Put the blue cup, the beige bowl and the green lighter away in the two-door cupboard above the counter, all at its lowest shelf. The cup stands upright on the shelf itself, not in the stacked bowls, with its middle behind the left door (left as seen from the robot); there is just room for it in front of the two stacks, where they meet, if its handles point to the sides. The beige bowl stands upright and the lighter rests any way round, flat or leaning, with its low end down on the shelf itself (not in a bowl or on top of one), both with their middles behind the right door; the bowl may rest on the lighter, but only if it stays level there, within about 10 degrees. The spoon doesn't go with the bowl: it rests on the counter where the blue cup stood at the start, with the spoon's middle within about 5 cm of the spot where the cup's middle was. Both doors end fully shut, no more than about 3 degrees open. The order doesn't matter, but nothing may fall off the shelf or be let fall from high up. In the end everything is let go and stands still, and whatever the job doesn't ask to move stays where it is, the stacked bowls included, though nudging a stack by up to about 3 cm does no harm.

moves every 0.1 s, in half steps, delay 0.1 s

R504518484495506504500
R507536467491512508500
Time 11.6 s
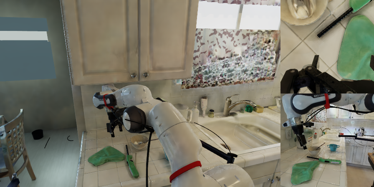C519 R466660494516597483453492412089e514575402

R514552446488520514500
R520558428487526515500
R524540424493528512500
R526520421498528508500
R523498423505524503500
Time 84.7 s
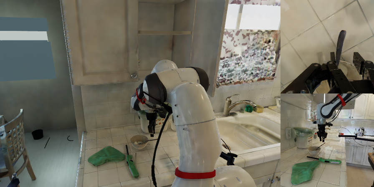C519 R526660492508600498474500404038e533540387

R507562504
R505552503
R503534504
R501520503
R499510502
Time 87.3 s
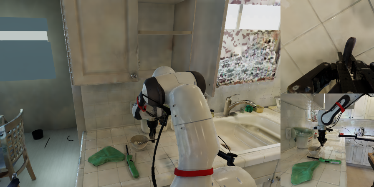C519 R527669493507600500474502403013e533543390

R501500503500502500488
R501500503500502500488
hold
hold
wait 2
R499472502503500511490
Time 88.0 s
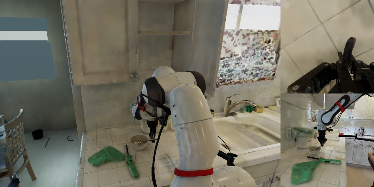C519 R527669493507600500473502404013e535542389

R501444503506500522490
R500418500511502538490
R498400495516500548490
R500422484516512541490
R500450475516524529490
R499488469512544507490
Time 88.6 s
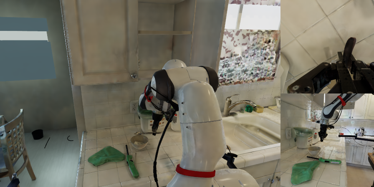C519 R529654496486599509464503407013e540537385

R496512470510560490490
R497522473511564481490
R500522475511560476490
R507516476512554479490
R515512477510550483490
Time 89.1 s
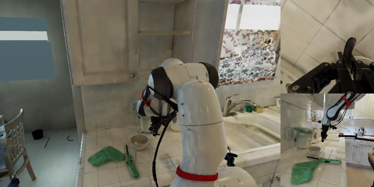C519 R529658493500598518434513426013e537534380

R525512473512550486490
R528514470513552489490
R532520459516556493490
R533522450518558496490
R540528433519562504490
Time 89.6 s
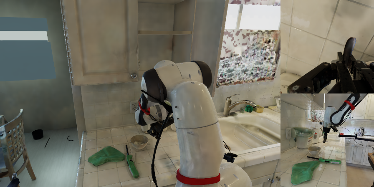C519 R535662488515596523412524459013e531533377

R545530420519566511490
R558536397520572522490
R566538379520574530490
R569538374517572535490
R566536374516570537490
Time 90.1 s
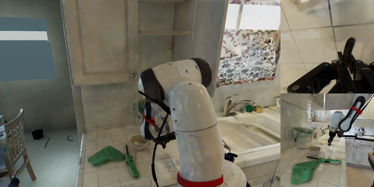C519 R547671472515595527401514505013e532531374

R545530404512552532490
R528526433510538524490
R509520464507520516490
R499520486504510509490
R493522496502502505490
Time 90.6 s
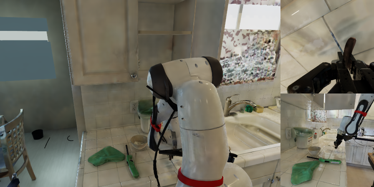C519 R552676462510595529403502525013e537530374

R496528503
R501534503
R507540504
R506534506
R507526508
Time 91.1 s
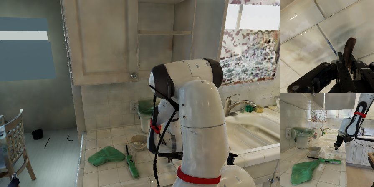C519 R550681461508596529403500525013e538531377

R506516510
R506510510
R506506510502498497518
R507506508502498497518
R508506507501498498518
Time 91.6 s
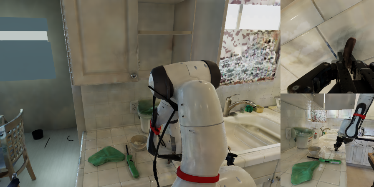C519 R550682461508595529403500526021e538532379

R506506506501496498509
R504504505
R503502502
R502502501
hold
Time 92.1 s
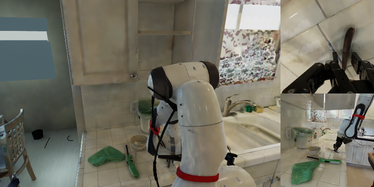C519 R551683462509595529403501524030e538533380

hold
hold
hold
hold
hold
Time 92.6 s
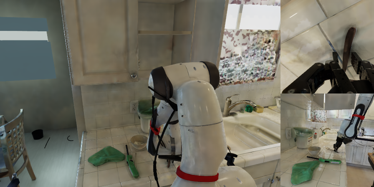C519 R551683462508595530403501524030e538532378

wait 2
R487470486502498501500
R475442475503494502500
R437412449509484505500
R402394417511474509500
R365398394516462512517
R343412380522454514517
R338434379522452510527
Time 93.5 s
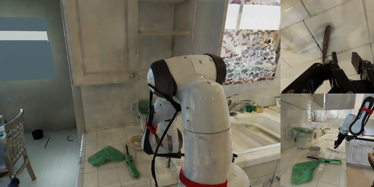C519 R531667454499591541400497505046e536525364

R348448387522454506518
R356458401516456500510
R357466411514460496500
R378474427507466495500
R395480441503472495500
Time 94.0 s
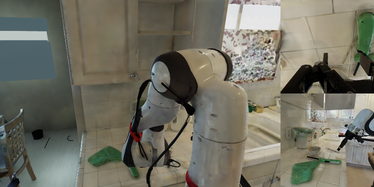C519 R504661438489587548402499479060e535521353

R431486464502480497500
R456488484501488498500
R480490495500494500500
R491494500
R492496498
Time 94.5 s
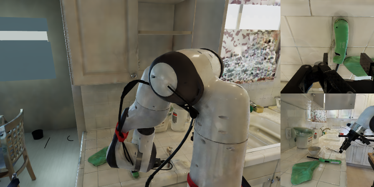C519 R499660435488586549404501473060e533521350

R490498497
R491498495
R491498495
R495498497
hold
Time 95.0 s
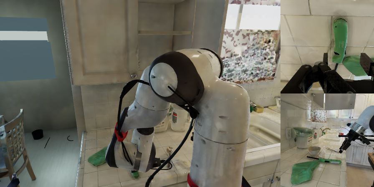C519 R497660434487587548404501472060e533521350

hold
hold
hold
hold
hold
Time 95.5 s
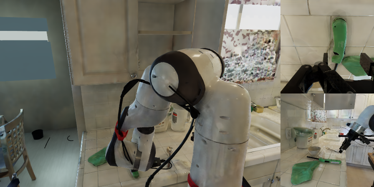C519 R497659435486587548404500472060e534521350

hold
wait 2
R501512503
R501522507
R497544514
R499564522498502499500
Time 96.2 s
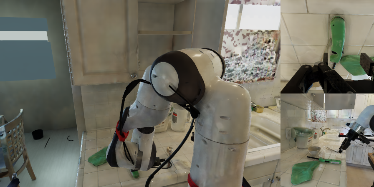C519 R496660435485587548405499470060e533522351

R499582530
R496594536501504498500
R489590540
R481584542
R479576541
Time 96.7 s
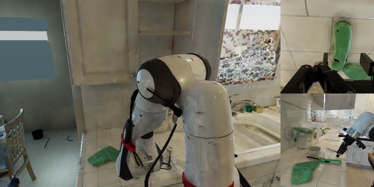C519 R496672441486587547405502470060e525527362

R478570538
R479566534
R481566530
R483552522
R483538514502502505500
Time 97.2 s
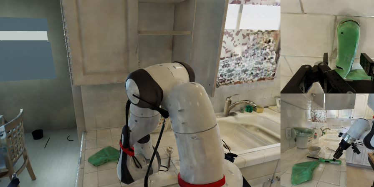C519 R495679446487587548405503470060e519533370

R485528506502502505500
R486520501501502507500
R488518498499502506500
R488518498499502506500
R492516498
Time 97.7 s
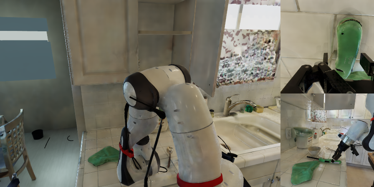C519 R494681447486587548405502470060e517535372

R496514500
R497508501
hold
hold
hold
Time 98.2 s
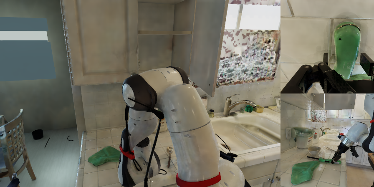C519 R493683447486587548404500471060e517537374

hold
hold
hold
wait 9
R502500497
R503502495
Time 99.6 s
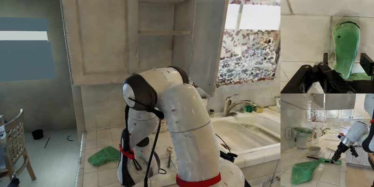C519 R493682447485586548404500471060e517537374

R503502495
R502502497
hold
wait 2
R500500500500500500460
R500500500500500500460
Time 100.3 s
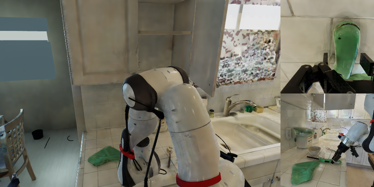C519 R493682447485587548404500471057e517537374

R500500500500500500460
R500500500500500500460
R500500500500500500462
R500500500500500500464
R500500500500500500464
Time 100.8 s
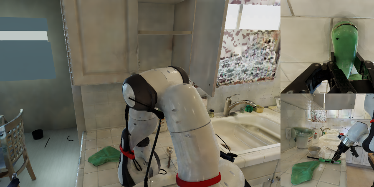C519 R493682447485587548404500471037e518536373

R500500500500500500464
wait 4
R501462507
R500422516503500504490
R505366532503498506490
R512324544506496510490
R520308550506494510490
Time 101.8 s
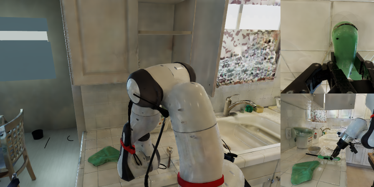C519 R493670452483585549404498470037e525530367

R527310550506494510490
R530344540502494508490
R531378531502496505490
R524404523500502504490
R520418522500504504490
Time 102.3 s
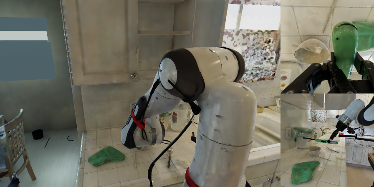C519 R497642459477583550406493468037e543519349

R534384529501516507490
R547346535500526509490
R559318531499536511490
R569306520498544512490
R572312506498550512490
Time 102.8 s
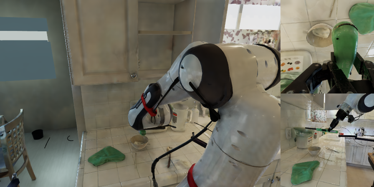C519 R507613463481583552402488484037e552518330

R573322497498556512490
R572338495498558512490
R570350494497558510490
R561372502498552508490
R551388511500548509490
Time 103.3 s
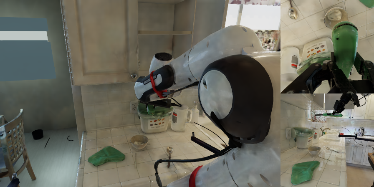C519 R520587460493584555402483514037e553520312

R541404521501540507490
R533412530501534507490
R529420539502528505490
R523424545503526504490
R517430551503522504490
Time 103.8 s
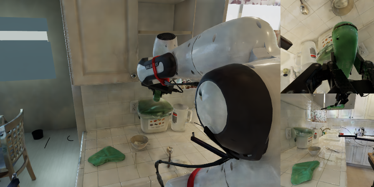C519 R529571461501583556408479532037e551521308

R513436558501518503490
R510440568501516503490
R509440574502514501490
R505444581502510501490
R502448586500508500490
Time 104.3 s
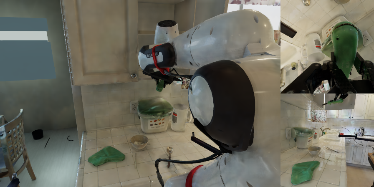C519 R533558467505582558410478538037e549520313

R497452590
R497454595500504500490
R493458602501500498490
R492460608501496498490
R490462616500492496490
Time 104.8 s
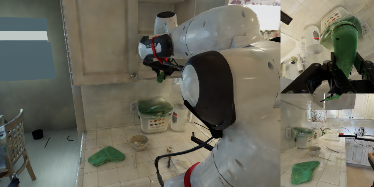C519 R533550478506581559410479538037e548518323

R489464622499488493490
R488472615499488493490
R487480605498488495490
R490490579499490497490
R493494558498494499490
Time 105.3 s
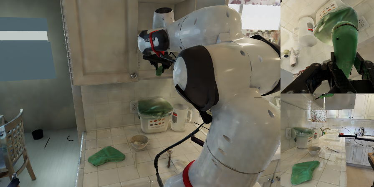C519 R532546490505580559408482533037e548517334

R494498540
R493498533
R494500531
R492502530
R492504530
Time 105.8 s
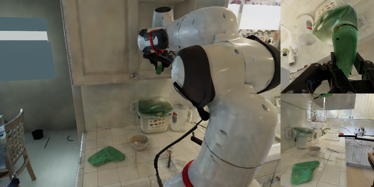C519 R532545492505581559407482533037e547517338

R493504528
R494504522
R495502513
R496498503
R497496496
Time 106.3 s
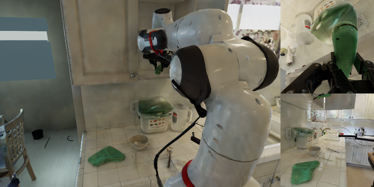C519 R532546496505581558407482532037e547518341

R498496492
R498498492
R498502492
R498502492
R499502493
